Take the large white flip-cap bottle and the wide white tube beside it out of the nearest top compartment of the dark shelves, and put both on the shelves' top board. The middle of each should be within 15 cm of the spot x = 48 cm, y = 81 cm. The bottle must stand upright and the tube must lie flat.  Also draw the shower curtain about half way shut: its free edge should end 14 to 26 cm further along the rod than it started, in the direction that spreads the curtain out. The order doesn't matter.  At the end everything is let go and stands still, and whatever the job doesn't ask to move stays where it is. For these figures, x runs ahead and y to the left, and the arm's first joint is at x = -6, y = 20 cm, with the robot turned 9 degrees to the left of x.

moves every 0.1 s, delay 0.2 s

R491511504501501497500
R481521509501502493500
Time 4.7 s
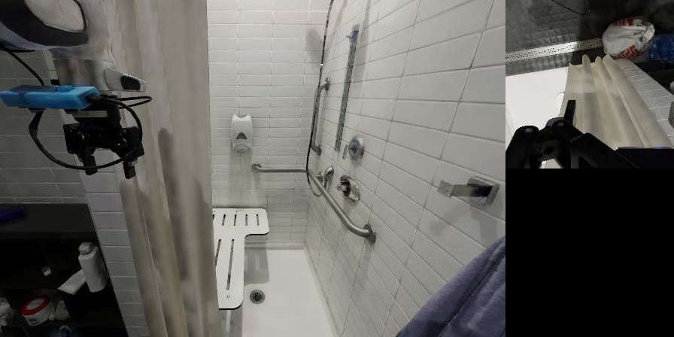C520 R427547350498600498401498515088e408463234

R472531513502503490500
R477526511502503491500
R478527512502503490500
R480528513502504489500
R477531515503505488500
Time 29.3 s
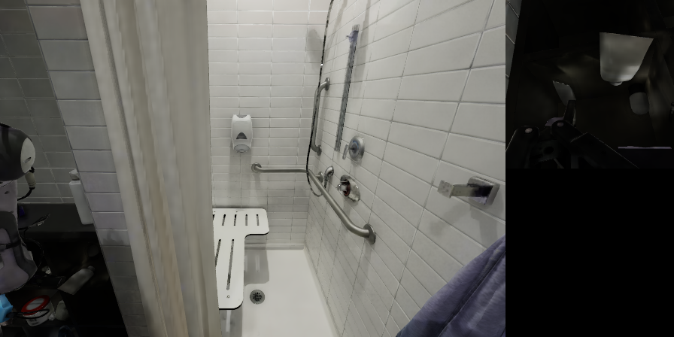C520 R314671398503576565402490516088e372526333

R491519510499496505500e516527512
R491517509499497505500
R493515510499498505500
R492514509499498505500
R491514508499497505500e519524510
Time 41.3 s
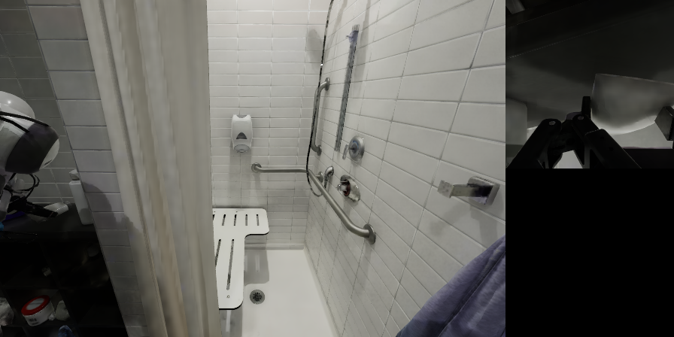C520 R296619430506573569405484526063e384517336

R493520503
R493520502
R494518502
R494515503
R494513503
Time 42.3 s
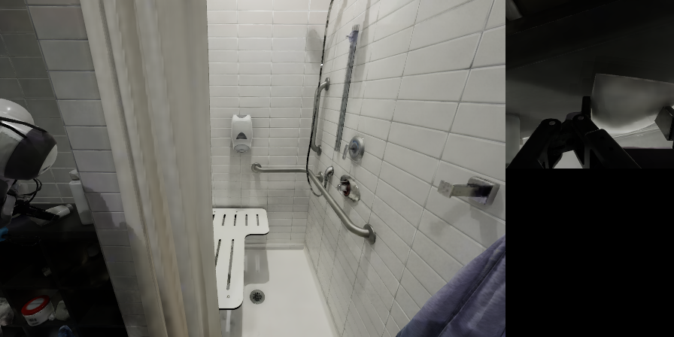C520 R295624431505573569404483524063e381520336

hold
hold
hold
hold
R501500500501501500525
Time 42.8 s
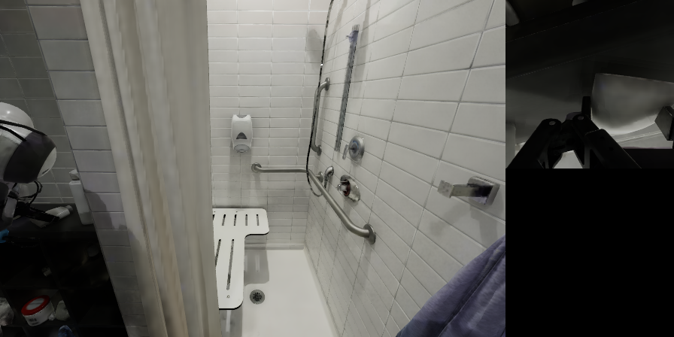C520 R294625431504572569404483524063e381521336

R501500499500501500525
R501500499500501500525
R501500499500500500518
R501500499500500500509
hold
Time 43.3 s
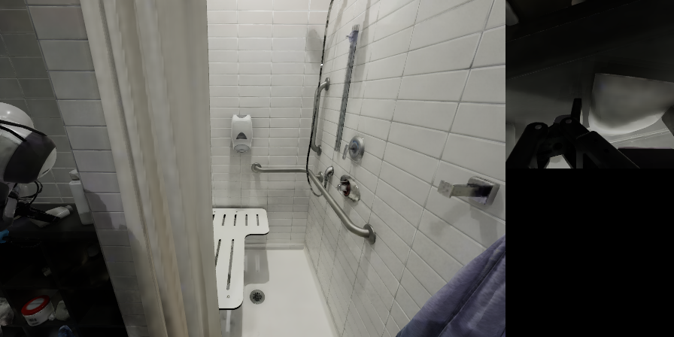C520 R294625432504572569404482524087e381521336

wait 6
R503484494
R506467489
R510454472505498496500
R515446456509497493500
R525445443510496490500
R534447437510497489500
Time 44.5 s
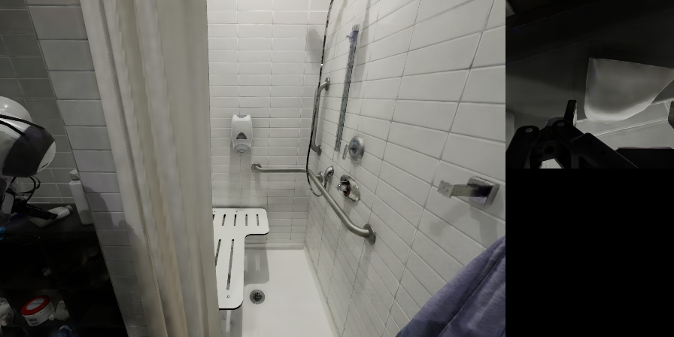C520 R293617428503570571404482521088e382514334

R533460453507498491500
R541465463503500493500
R546470471499501494500
R549472473496502495500
R552472472492503495500
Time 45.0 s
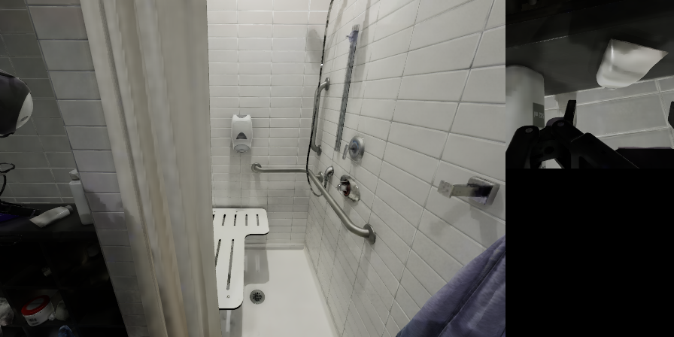C520 R300605413506564576402489517088e386496327

R551472471490503495500e526453467
R551472471488503495500e525454464
R538477477491502496500
R537477477491501496494
R538478476490501496494
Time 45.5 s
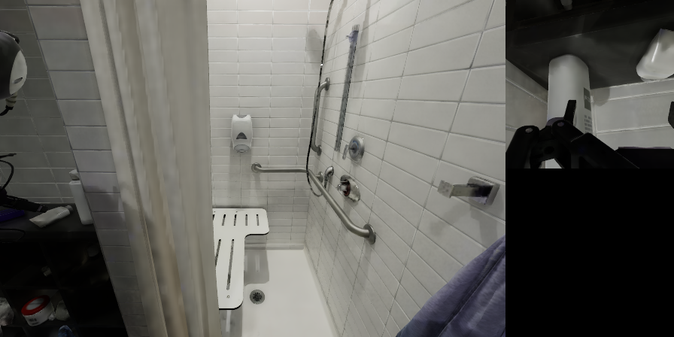C520 R317598407512571569403494523088e394484320

R543477474488501496494
R534480479491501497500
R536478479491501497500
R537478477490501497500
R541476474488501497500
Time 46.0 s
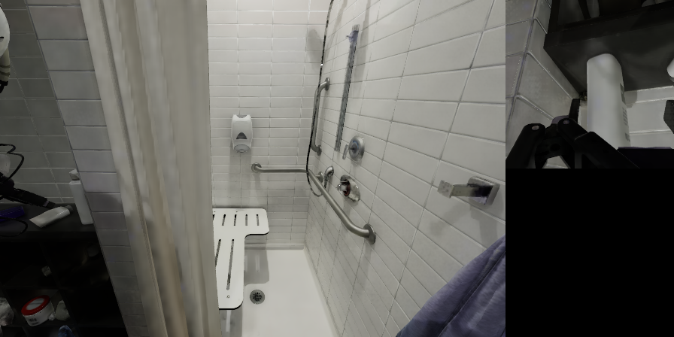C520 R329592402516578561404499527081e400475311

R533479480491500497500
R535478479492501497500
R537478477491501497500
R540477475489501497500
R532479480492500497500
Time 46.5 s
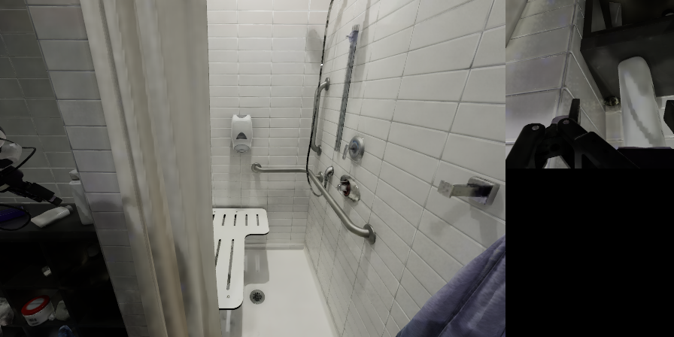C520 R341587396520585550405505530081e404468301

R534478480493500497495
R536478478492501497495
R541477476490501497500
R532480482493500497500
R533478483494499497500
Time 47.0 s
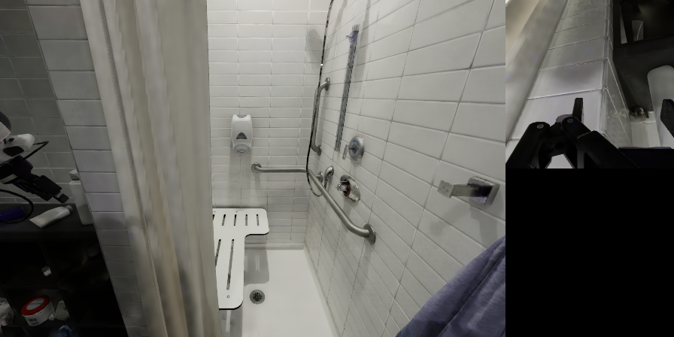C520 R354581390523590537406510533076e404463289

R534479481494499497500
R540477480493499497500
R532480485495499497500
R535479485496499497500
R537479484495498498500
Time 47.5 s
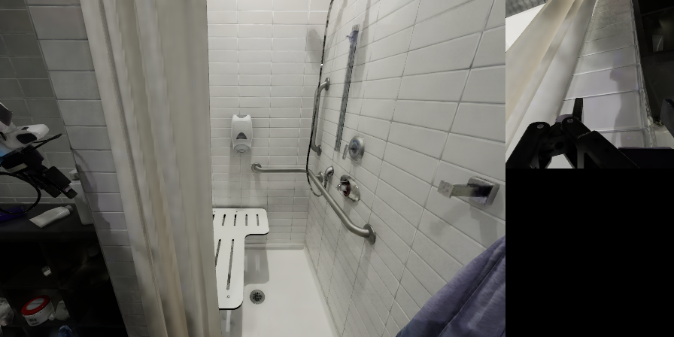C520 R367575385525592529407515533076e400460275

R542478482494498498500
R545475482494497498495
R544473481494497498495
R542473481495496498495
R541474482496495499500
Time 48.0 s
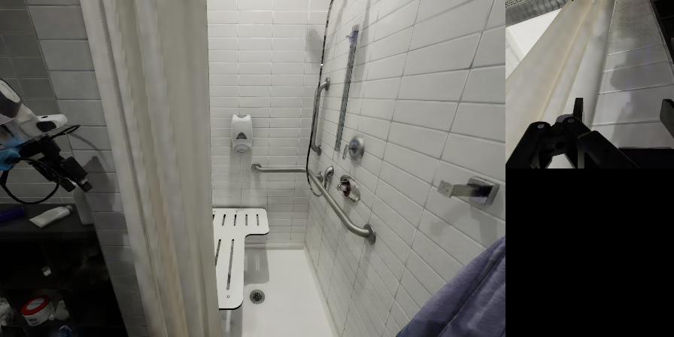C520 R382569383526593524407518532071e398459264

R541475483497494500500
R540475483497494500500
R540475485498493501500
R539475486498492501500
R538476487499492502500
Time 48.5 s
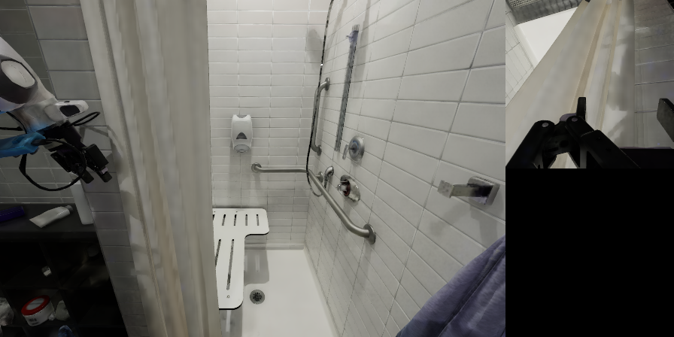C520 R399560380526594524406519528071e399459254

R538477489500491502494
R537477491501490503494
R536477493503489503495
R522483494502491503500
R521483497504490504500
